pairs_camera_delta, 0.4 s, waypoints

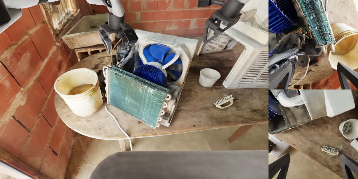R 306 -208 523, -11 54 83, 75 -51 43, 80. L -73 -166 544, -10 69 72, -82 36 -45, 71. Base. Camera 612, -2 -70 -71

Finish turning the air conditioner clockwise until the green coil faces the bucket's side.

R: rotation rx=+0.0 ry=+0.1 rz=+0.0 grip=+1 | L: position x=+0 y=+0 z=+0 rotation rx=+0.0 ry=+0.0 rz=-0.1 grip=+1 | base forward=+2 left=-21 turn_left=+1.9
